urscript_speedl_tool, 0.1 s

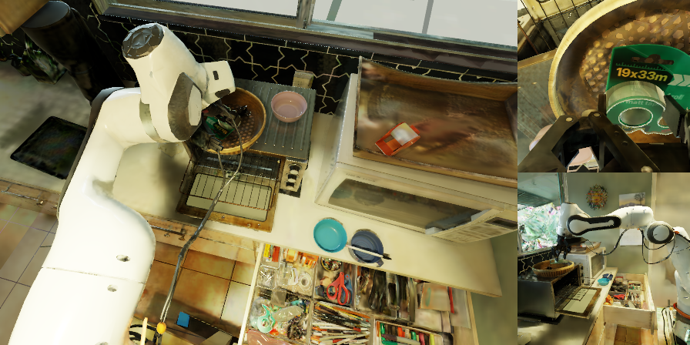R -95 537 450, 23 92 32, -84 2 54, 57. Camera 882, 0 89 46, 100 0 0

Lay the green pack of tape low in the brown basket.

speedl(in_tool([0.072, -0.005, 0.143, 0.06, 0.02, 0.01]), a=5)
rq_move(207)
